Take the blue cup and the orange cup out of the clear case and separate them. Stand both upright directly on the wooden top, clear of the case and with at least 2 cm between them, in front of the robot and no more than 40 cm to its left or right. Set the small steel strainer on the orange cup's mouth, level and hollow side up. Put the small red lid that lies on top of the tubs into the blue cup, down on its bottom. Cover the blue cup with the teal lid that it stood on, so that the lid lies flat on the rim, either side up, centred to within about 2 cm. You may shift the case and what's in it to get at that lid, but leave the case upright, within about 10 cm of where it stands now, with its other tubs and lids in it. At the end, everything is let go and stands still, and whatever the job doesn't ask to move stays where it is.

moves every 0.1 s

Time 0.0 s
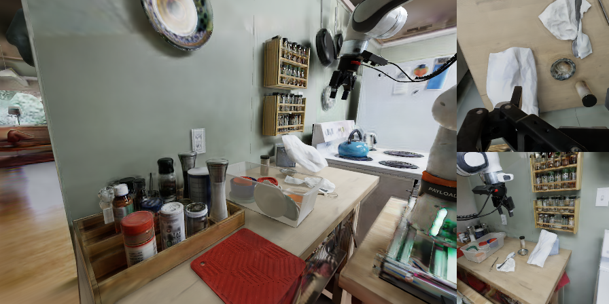C512 R620485456486598513415495447088e675422335

R494503497500498500460
R488506495500496499460
R476512490500492499460
R466516486500489498460
R467515488500489499460
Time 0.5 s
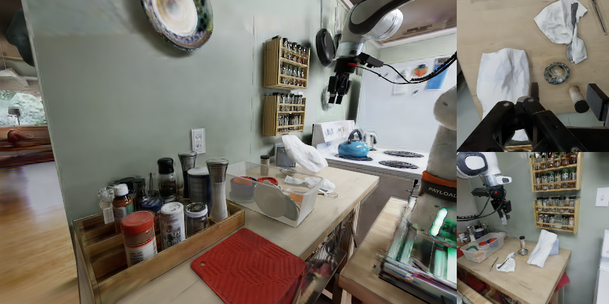C512 R614488452488599512419497442050e675421336

R464517487500488499463
R462518486500488500472
R458519485500486500482
R456521484500486500492
R456521483500485499500
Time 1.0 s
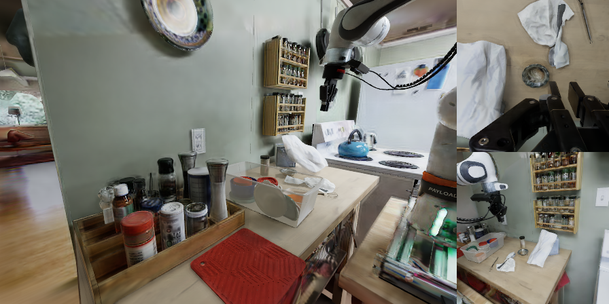C512 R600495446489599510429499430018e674420340

R456521483500485499500
R456521484499485499500
R456521484499486499500
R455521484499486499500
R455521484499485499500
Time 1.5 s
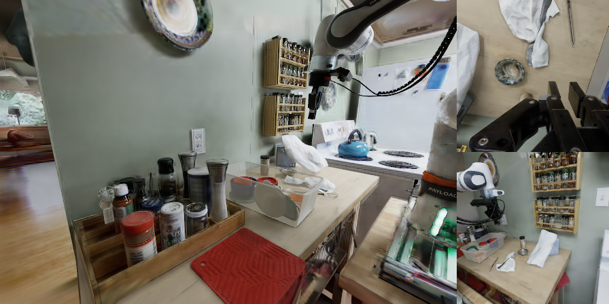C512 R585503439491599507442501419018e671417346

R455521484499485499500
R455520484499485499500
R466513490499490500500
R465512491499490500500
R462513490499489500500
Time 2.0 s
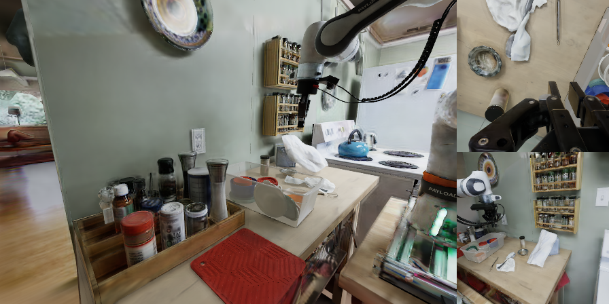C512 R572511434492600506455502411018e664415353

R457515487499487500500
R453518485499486499500
R451519485498485499500
R451519485498485498500
R450520486498485498500
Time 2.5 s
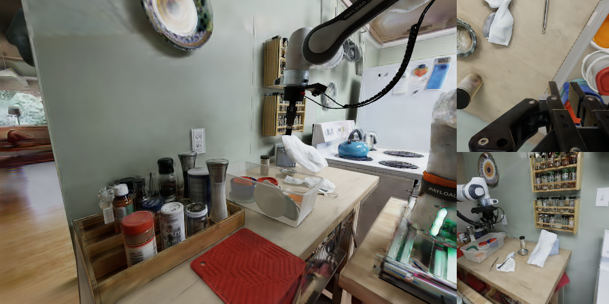C512 R558518427494600504471502404018e655413360

R450520486498486499500
R450520486498486499500
R451521486498486499500
R451522486499485499500
R451523486499485499500
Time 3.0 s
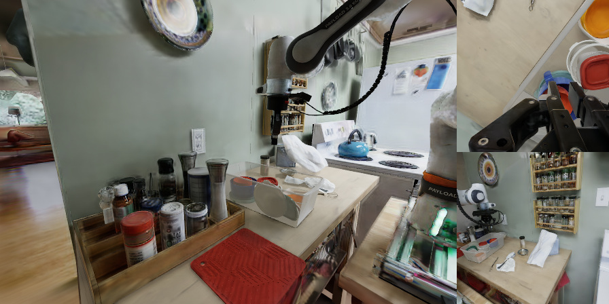C512 R543526420496600502488502401018e642413367

R452524486499485498500
R453525487499485498500
R456524490500486498500
R465518495500489499500
R469516497500491499500
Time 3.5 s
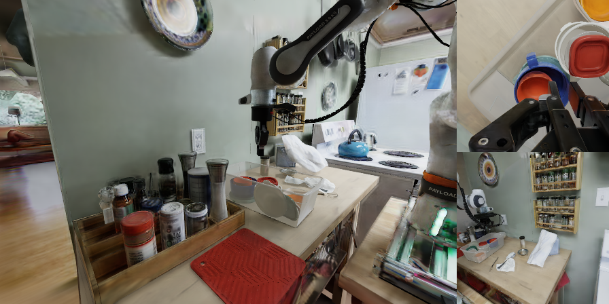C512 R529535414499600500503500400018e630416374

R473513498501492499500
R476511498501492499500
R478510498501493500500
R480508499501493500500
R483506500501494500500
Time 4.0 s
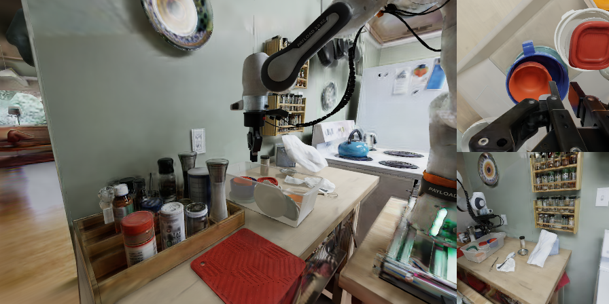C512 R524540412500600499510499401018e623418376

R486503501501496500500
R487503501501496501500
R487503501501496501500
R487504500501496500500
R487504500501496500500
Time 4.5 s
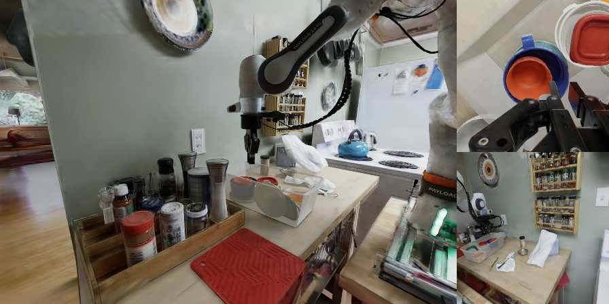C512 R521541412500600499513499401018e621420377

R488503500501496500500
R490501501501497500500
R492499502
R494498503
R494498503
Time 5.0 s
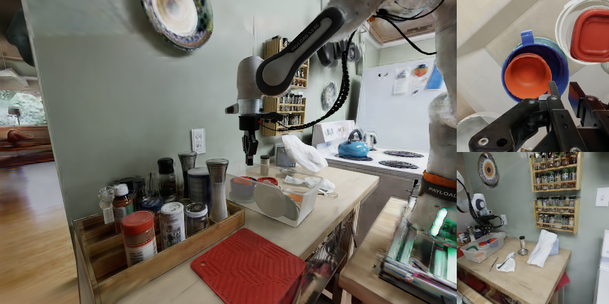C512 R520542411501600499514499401018e619420378

R495498503
R495499502
R497500501
hold
hold
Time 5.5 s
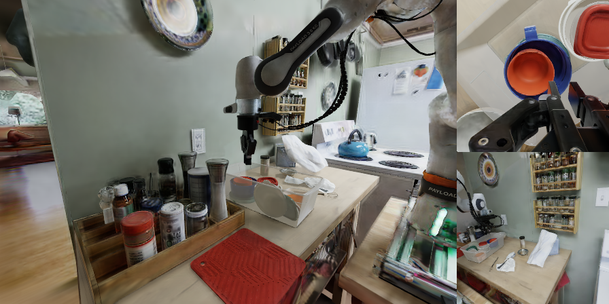C512 R518542412500600500516500401018e619421378

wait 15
R500506500501500500500
R499512500502500501500
R497527500503500501500
R495540500505500502500
R494537499504501503500
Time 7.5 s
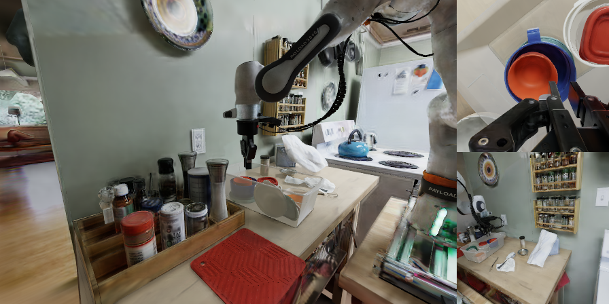C512 R519548412502600503518503402018e616422379

R493538499504502503500
R493535499504502503500
R493527500503502503500
R494525499502502503500
R495522499501502504500
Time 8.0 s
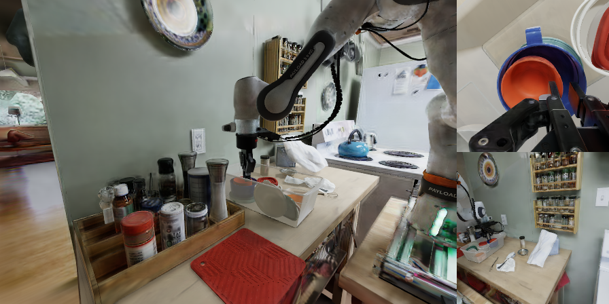C512 R518558412502600506518506402018e611425381

R495517500501502504500
R496516499501502503500
R496515499500502503500
R496514498500502503500
R496513499500502503500
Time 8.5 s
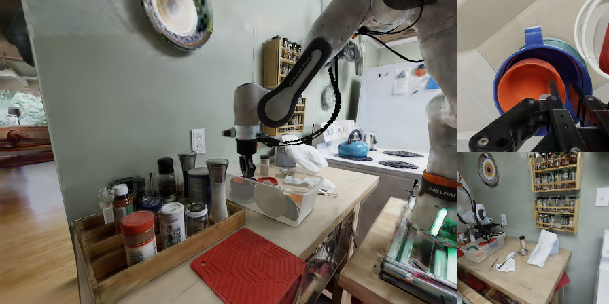C512 R518563412502600506518506402018e608427382

R496513499501502503500
R495514499501502503500
R495514498501502504500
R495512498500502504500
R496509498500502503500
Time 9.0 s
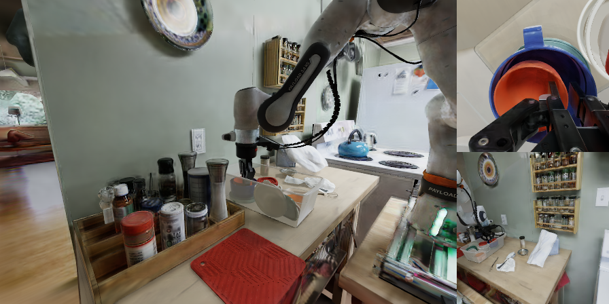C512 R517566412501600507519506402018e607428383

R497506499500502503500
R496504499500502503500
R496503499500502503500
R496503499500502503500
R497503499500502503500
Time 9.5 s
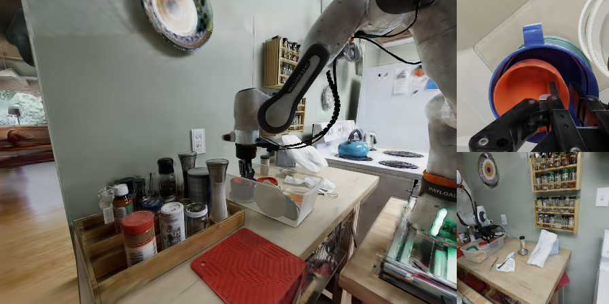C512 R517566412500600507518507402018e606429383

R499503499500501502482
R500502499500501501482
R501501500500500500485
R501500500500500500495
R502501500500500500495
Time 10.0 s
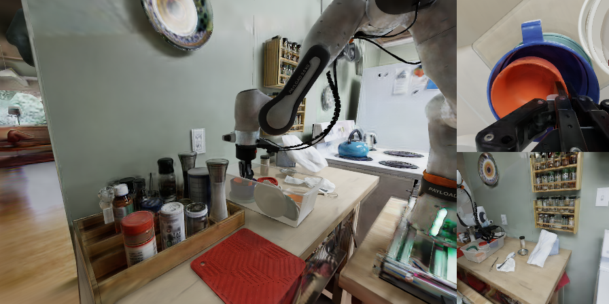C512 R516567412498600507517507402005e606429383

R502501500500500500495
R502501500
R502501500
R502501499
R502501499
R502501499
R502501499
R502501499
R502501499
R502501499
R502501499
R502501499
R502501499
R503493500
R503486500
R504468500
R505451500
R510431501
R514419500499501498495
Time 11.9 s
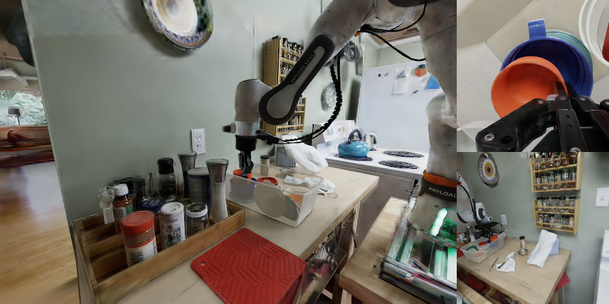C512 R516556414497600509515509402005e612425381

R527419504498505498495
R539424508498509498495
R548447512497510499495
R554468513497509499495
R556483512497509499495
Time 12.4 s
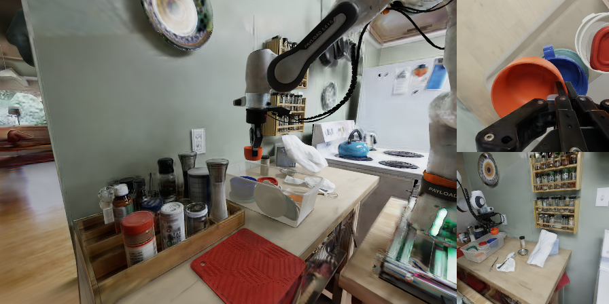C512 R528536420499600509503509401005e627417375

R542491506497506499495
R540493505497506499495
R539493507498506500495
R544493510498507500495
R534492507498506501495
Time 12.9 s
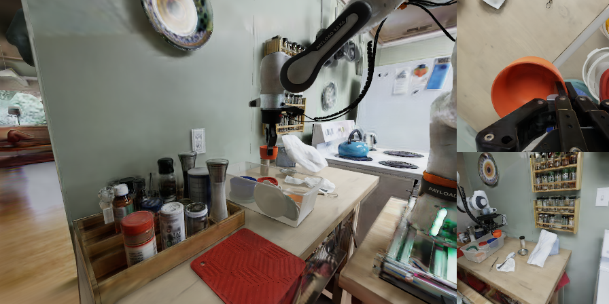C512 R543536426502600509494509401005e635415372

R535491508498506502495
R536492509498506502495
R541493512499507502495
R531493508499505503495
R532493509499506503495
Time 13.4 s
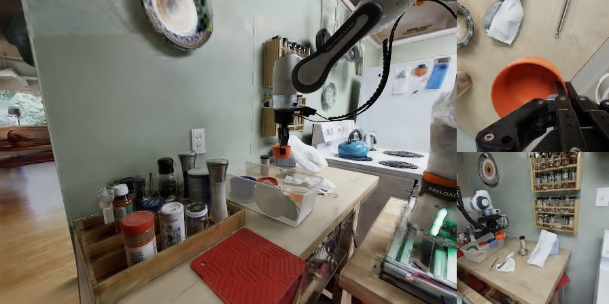C512 R557537431503600508485508402005e642413370

R534493510499506503495
R540493514499507503495
R531493510499505503495
R532492511499505502495
R534493512500505502495
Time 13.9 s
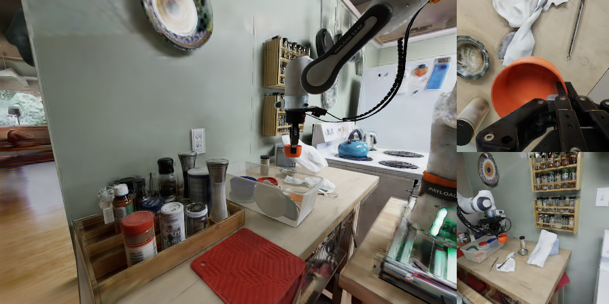C512 R569537436504600507475507404005e648413367

R539493515500506502495
R531493512500504502495
R533493513501504502495
R535493514501504502495
R540494517501505502495
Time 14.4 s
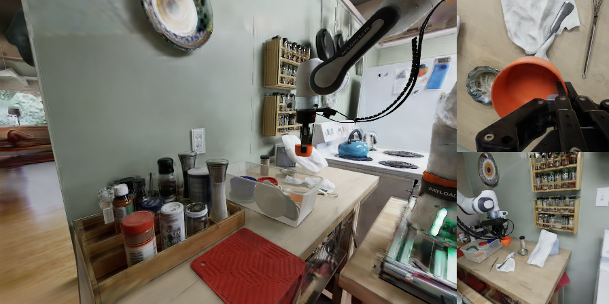C512 R583537441504600506466507406005e653413365

R531493513501503502495
R532493514501504502495
R534494515501505501495
R540494518501506501495
R531494514501504501495
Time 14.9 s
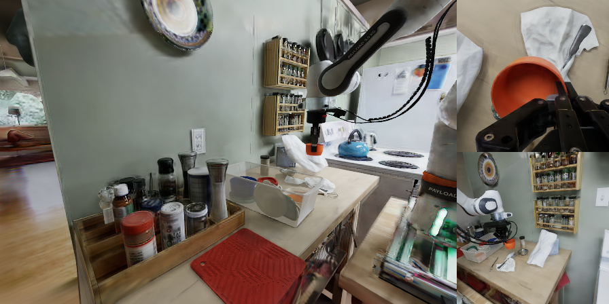C512 R596538447505600506457507410005e657413362

R532494514501504502495
R533494515501504502495
R539495518501505502495
R531494514501503502495
R531499514501504502495
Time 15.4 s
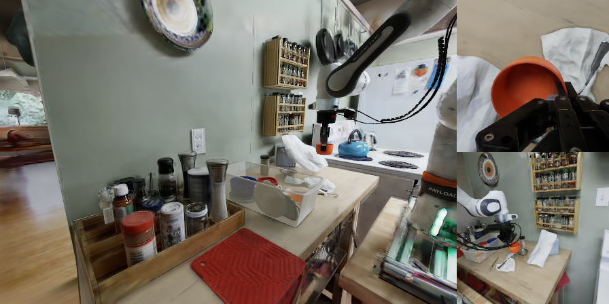C512 R609538453505600505449507414005e659413361

R532504515501506501495
R537508517501507501495
R528506514501505501495
R523516513500505501495
R520525513500506500495
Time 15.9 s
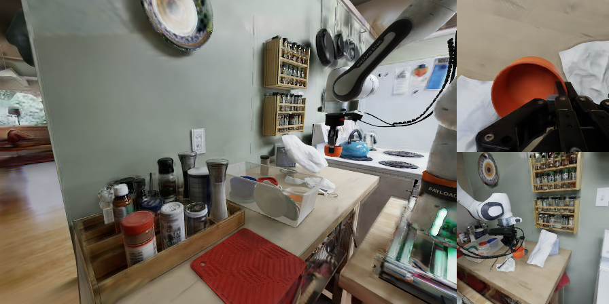C512 R621542457504600506441507420005e659413363

R522534514500507500495
R517528512500506500495
R515531512500506499495
R512535512500507499495
R511538512500508499495
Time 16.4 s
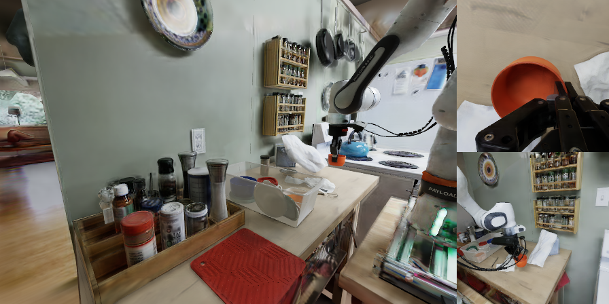C512 R627554459504600505434507425005e654413372

R511538511500507499495
R509533510500506500495
R506526509500505500495
R503520508500504500495
R501516508
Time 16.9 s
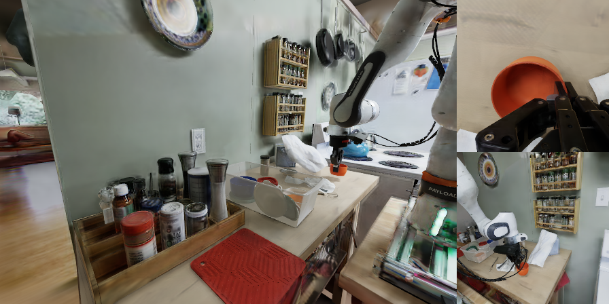C512 R629565460506600505430507429005e648415383

R500513508
R500511509
R500509509
R499509509
R499508509
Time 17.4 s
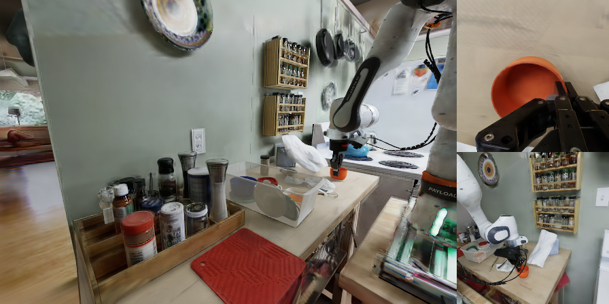C512 R630570460506600505429507430005e645416387

R499507509
R498504509
R498502509
R498501509
R498501508
R498501508
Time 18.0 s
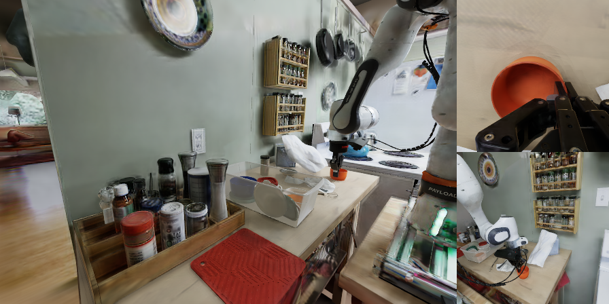C512 R630572460506600505429507430005e644417389

R498501508
R498501507
R499501505
R500501502500499500517
R500501500500499500517
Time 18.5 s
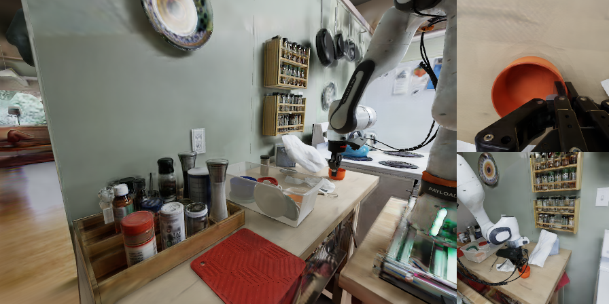C512 R630572462505600505429507430010e643417390

R501501499499499500516
R500500500500500500507
R500498501
R500497501
R500497500
R500498499
R500498499
R500498499
R500498499
R500498499
R500498499
R500498499
R500498499
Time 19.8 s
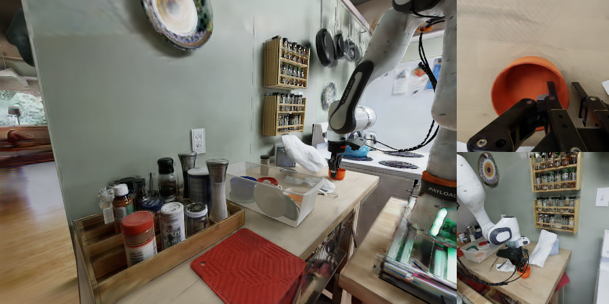C512 R629572462505600505429507430022e643418391

R501499498
R501499498
R501500497
R501500498
hold
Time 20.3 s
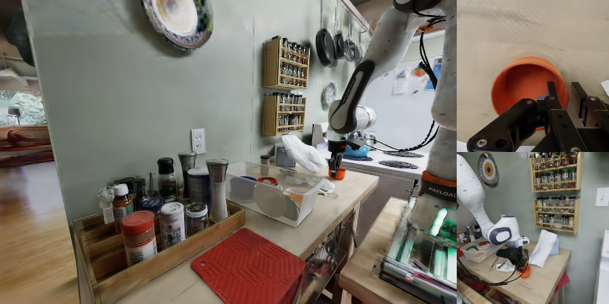C512 R630572462505600505429507430022e643417390

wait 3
R500493500
R500486500
R498471500
R497457498
R484457499499508501500
